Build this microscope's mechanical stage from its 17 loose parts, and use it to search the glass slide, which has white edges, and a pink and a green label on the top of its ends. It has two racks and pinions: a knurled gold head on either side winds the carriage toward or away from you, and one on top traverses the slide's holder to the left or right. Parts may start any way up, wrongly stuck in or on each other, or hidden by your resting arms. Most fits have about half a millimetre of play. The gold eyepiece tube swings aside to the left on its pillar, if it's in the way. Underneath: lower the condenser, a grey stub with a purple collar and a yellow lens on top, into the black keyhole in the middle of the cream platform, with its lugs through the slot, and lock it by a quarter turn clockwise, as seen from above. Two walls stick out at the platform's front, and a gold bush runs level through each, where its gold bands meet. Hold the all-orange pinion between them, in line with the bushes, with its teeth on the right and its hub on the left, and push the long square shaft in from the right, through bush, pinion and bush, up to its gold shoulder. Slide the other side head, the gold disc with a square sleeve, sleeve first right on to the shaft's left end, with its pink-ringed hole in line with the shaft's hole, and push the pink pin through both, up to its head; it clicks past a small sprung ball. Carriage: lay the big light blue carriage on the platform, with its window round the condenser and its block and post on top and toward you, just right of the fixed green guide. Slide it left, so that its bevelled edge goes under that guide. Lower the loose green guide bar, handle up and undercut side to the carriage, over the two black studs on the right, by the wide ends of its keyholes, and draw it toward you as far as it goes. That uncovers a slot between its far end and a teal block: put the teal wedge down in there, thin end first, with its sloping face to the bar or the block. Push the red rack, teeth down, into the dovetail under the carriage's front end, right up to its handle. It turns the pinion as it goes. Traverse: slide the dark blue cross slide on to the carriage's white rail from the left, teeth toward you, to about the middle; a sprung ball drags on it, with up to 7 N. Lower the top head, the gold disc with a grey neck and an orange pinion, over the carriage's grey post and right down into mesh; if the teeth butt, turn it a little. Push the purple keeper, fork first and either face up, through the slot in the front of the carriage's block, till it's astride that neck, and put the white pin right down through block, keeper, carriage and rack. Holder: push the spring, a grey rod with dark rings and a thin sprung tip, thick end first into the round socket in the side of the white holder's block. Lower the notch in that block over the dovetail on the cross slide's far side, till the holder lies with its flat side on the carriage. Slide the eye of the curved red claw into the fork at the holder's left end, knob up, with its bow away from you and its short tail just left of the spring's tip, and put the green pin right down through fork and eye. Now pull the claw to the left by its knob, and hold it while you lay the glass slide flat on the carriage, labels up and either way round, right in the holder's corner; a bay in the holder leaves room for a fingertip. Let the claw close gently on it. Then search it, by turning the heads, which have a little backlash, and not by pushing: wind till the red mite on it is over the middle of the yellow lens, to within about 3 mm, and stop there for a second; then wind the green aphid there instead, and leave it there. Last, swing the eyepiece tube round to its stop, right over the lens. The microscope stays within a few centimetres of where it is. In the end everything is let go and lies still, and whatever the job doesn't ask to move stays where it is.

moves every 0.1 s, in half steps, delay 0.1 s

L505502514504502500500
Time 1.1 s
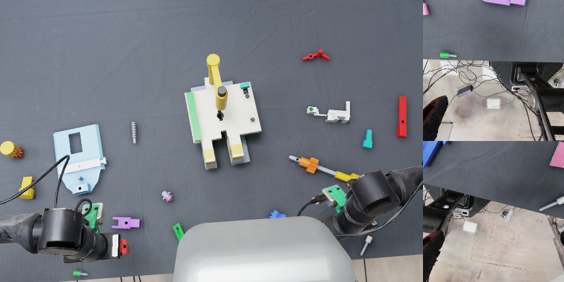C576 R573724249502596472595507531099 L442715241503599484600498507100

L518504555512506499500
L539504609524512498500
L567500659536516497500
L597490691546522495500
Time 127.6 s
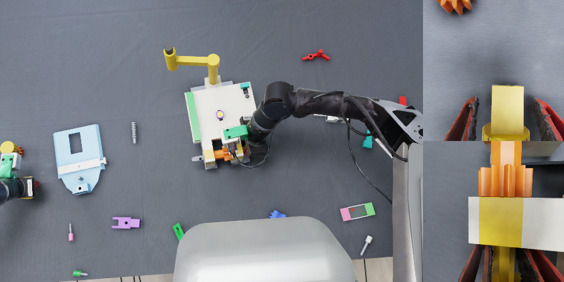C576 R522745305474594477481518597018 L374759286499596529600500503049

L500506500
L500504500
L500504498
L502504498
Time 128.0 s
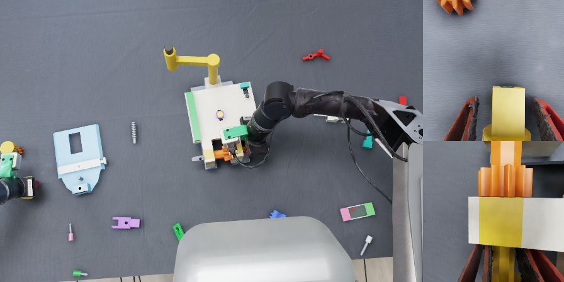C576 R522745305474594477481518597018 L374759287499596529600500503049

hold
hold
L502500500500500500460
L500500500500500500460
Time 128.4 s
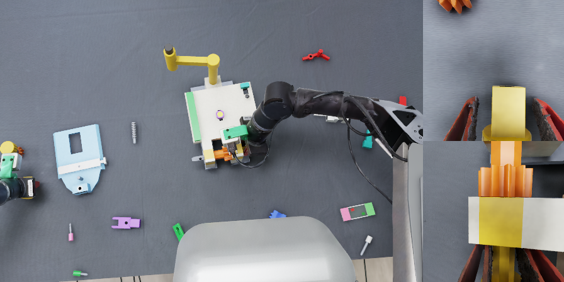C576 R522745305474594477481518597018 L374759286499596529600500503041

L500500500500500500467
L500500500500500500477
L500500500500500500477
L500500500500500500477
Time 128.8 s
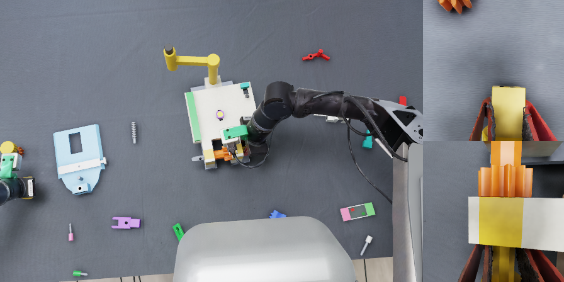C576 R522745305474594477481518597018 L374759286499596529600500503024

L500488500
L500476500
L500468500
L494460502
L494460502
L494470502
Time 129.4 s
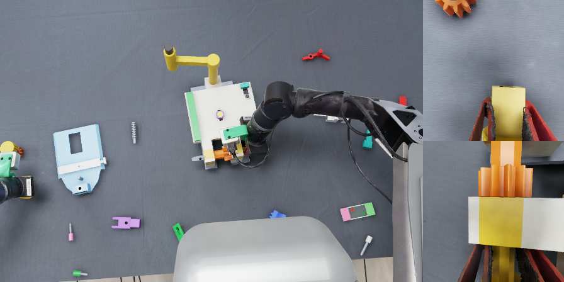C576 R522745305474594477481518597018 L375755286499596529600500503024

L496482502
L496492502
L498494500
L498494500
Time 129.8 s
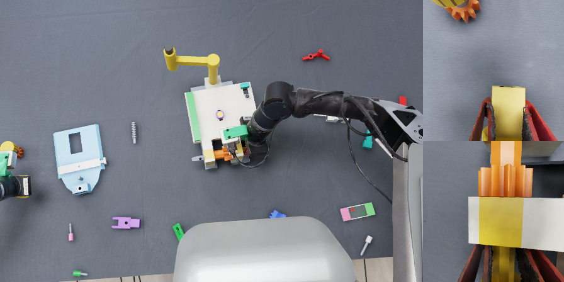C576 R522745305474594477481518597018 L374753286498596529600501503024

L498494500
L500496500
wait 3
R502500502512500503500
R504500502524500504500
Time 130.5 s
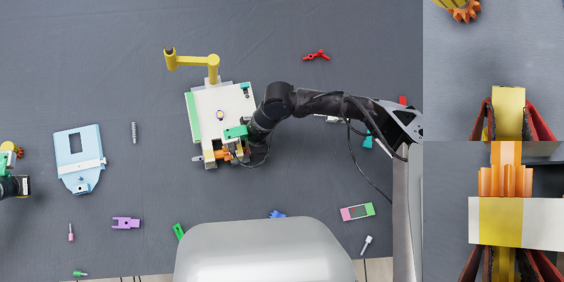C576 R522745305473594478482517597018 L374752286498596529600501503024

R506500504532500506500
R508500505532500506500
R508500505530500506500
R510502503530500504500
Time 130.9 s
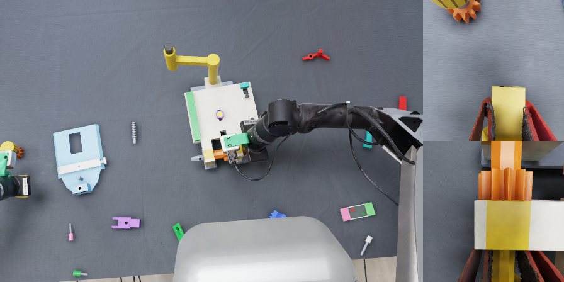C576 R521745305470595497481497598018 L374752286498596529600501503024

R508502503532500504500
R510500505532500504500
R510500505530500504500
R510502503530500504500
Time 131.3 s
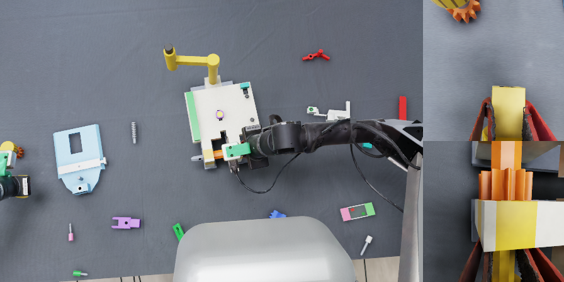C576 R521745305465592517482476595018 L374752286498596529600501503024

R510502503520502501500
R510502503508502499500
R510502503
R510500505
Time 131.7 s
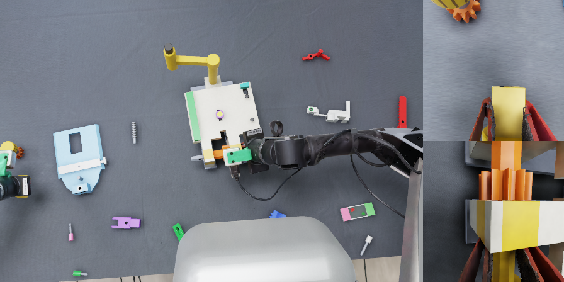C576 R521745305463589526483466592018 L374752286498596529600501503024

R510500505
R510500505
R510500505
R510500503
R510502503
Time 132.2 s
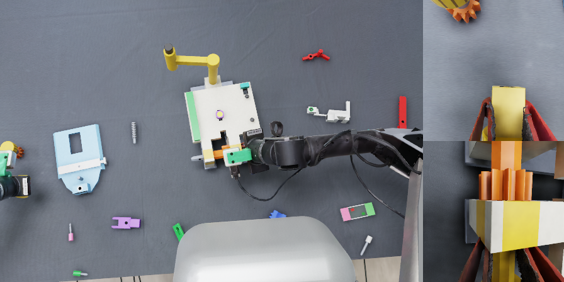C576 R521745305463589527483465592018 L374752286498596529600501503024

R510502503
R510502503
R508502503
R506502502
R506500500
R504500500
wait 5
L521498512498506496490
L582490538493524487490
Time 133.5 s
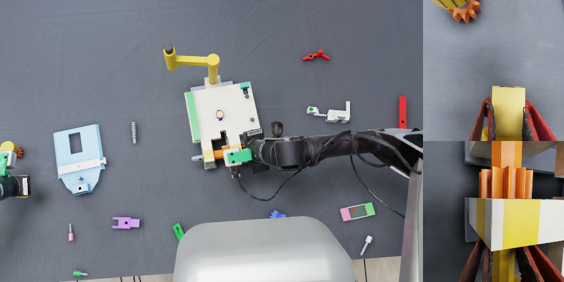C576 R521745305464589527483465592018 L375752286499596528600500502024

L654474569490546477490
L714452591490566469490
L733430582492574469490
L706422560496570474490
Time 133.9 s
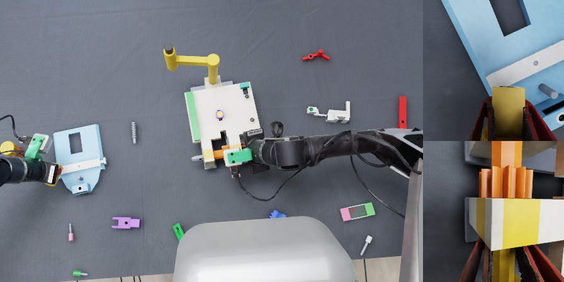C576 R521745305464589527483465592018 L402746295521597516595485471024

L640440536499550482490
L565470521501522492490
L516492507
hold
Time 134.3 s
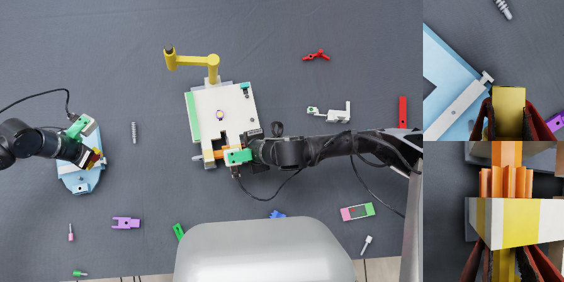C576 R521745305464589527483465592018 L426737301534594507581475447024

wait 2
L516504503498506498490
L552514506499520492490
L604528509497540486490
L654540505494556477490
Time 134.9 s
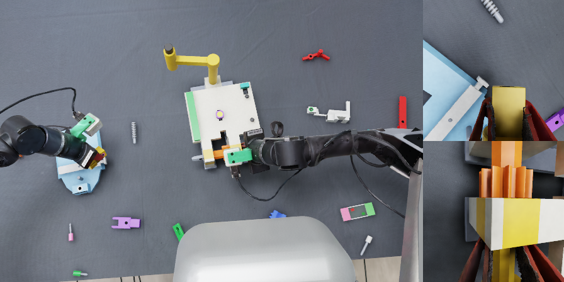C576 R521745305464589527483465592018 L430738301537593504574473439024

L687544497492564471490
L699540486494564470490
L690532475496558470490
L658522471496546474490
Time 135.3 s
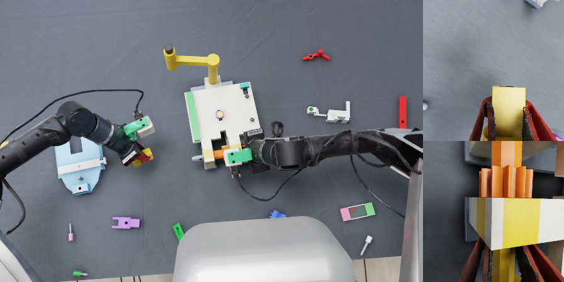C576 R521745305464589527483465592018 L462744301551584483537461416024

L606514475495528482490
L551508486497512492490
L512508495
L500506498
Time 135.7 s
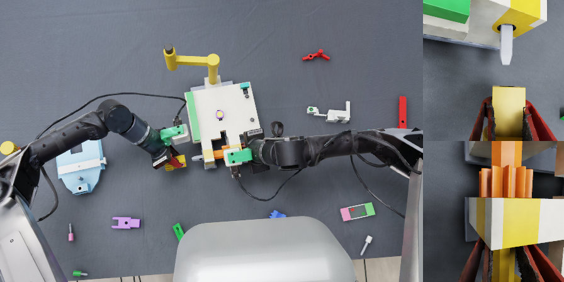C576 R521745305464589527483465592018 L480745297556578473517457411024

L500506498
L500504496
L500504496
L500504496
hold
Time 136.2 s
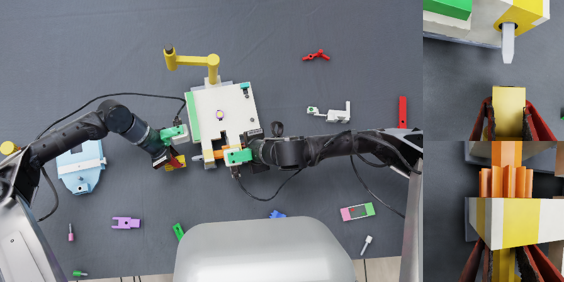C576 R521745305464589527483465592018 L480746297556578472517457411024

hold
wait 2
L508500503498500498490
L522498508496498494490
L527498510498498494490
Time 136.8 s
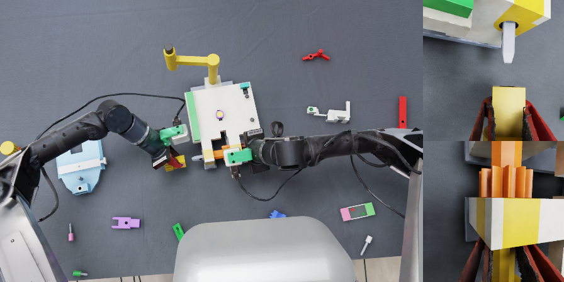C576 R521745305464589527483465592018 L480746297557577472517455412024

L522498506
L512498503
L504500502
hold
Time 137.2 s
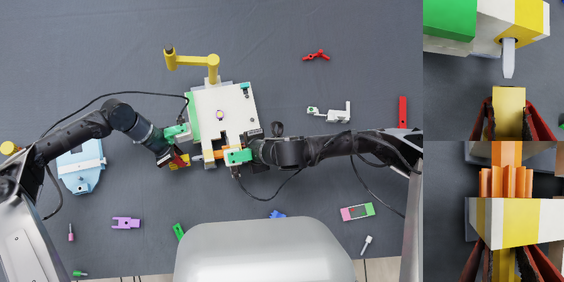C576 R521745305464589527483465592018 L483746298558576471517454413024

hold
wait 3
L504500500500500500507
L506500500
L508500501
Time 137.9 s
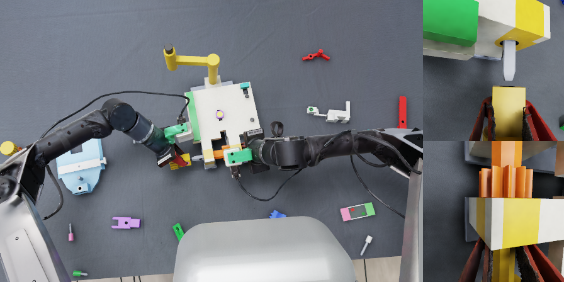C576 R521745305464589527483465592018 L484746298558576472517455412024

L506500500
L504500500
L504500502
L504500502
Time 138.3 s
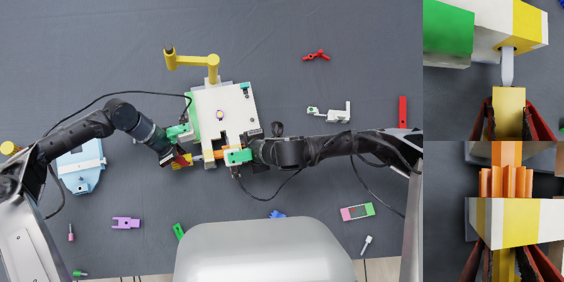C576 R521745305464589527483465592018 L484746298559576471516455412024

L506500502
L506500504
L504500504
L504500504
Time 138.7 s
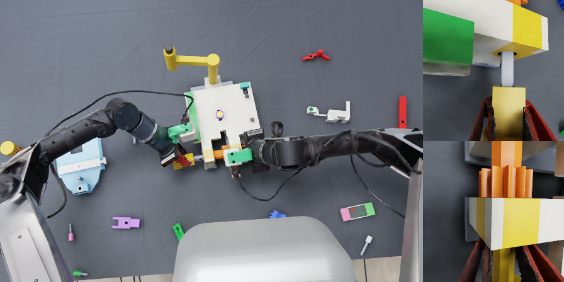C576 R521745305464589527483465592018 L486746298559576471516455412024

L504500502
L506500502
L506500502
L506500502
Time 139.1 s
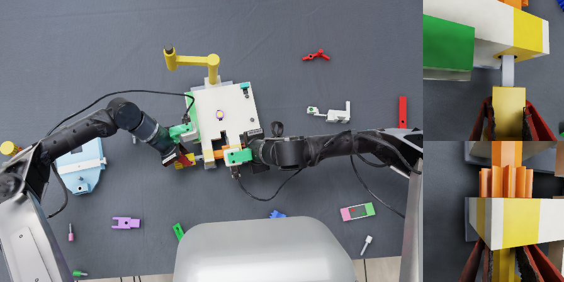C576 R521745305464589527483465592018 L486746298559576471516454412024

L506500502
L506500502
L504500502
hold
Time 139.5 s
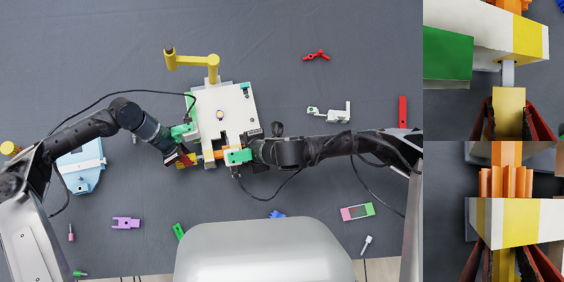C576 R521745305464589527483465592018 L487746299559576471516454413024

hold
hold
L504498502500500502508
L508498503
L512498501
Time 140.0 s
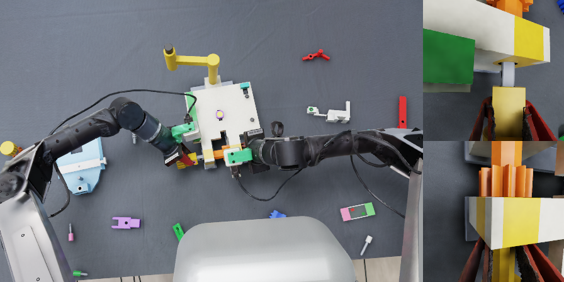C576 R521745306464589527483465592018 L488746299559576471517454413024

L512500501
L512500501
L514500501
L514498501
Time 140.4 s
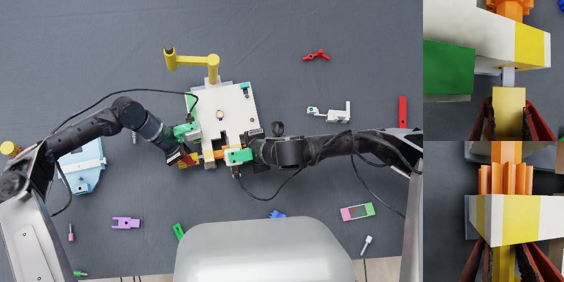C576 R522745306464589527483465592018 L489746299558576471517454413024

L514498503
L514498503
L516498503
L516498503
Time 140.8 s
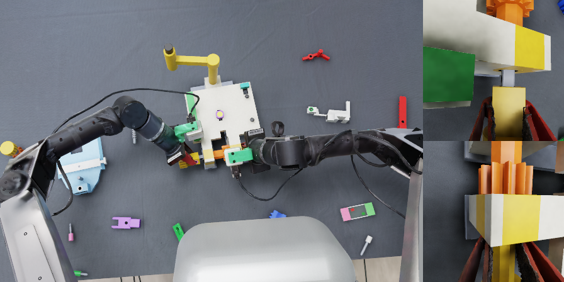C576 R522745306464589527483465592018 L489746299558576471517454413024

L518498503
L518500503
L520500503
L520498505
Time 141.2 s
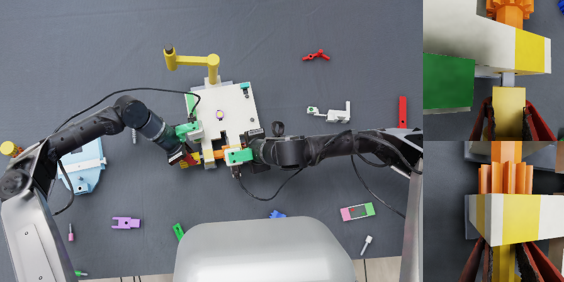C576 R522745306464589527483465592018 L490746299557576470517453413024

L520498505
L522498506
L522498506
L520498505
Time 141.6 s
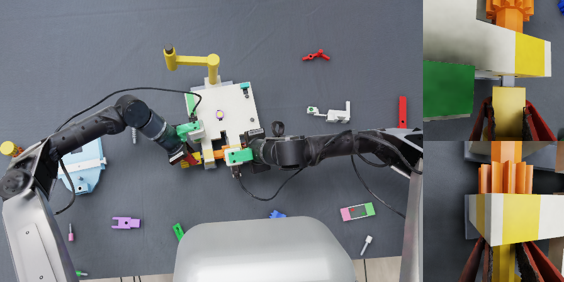C576 R522745306464589527483465592018 L490746299557576470517453413024

L520498505
L518498505
L518498505
L516498505
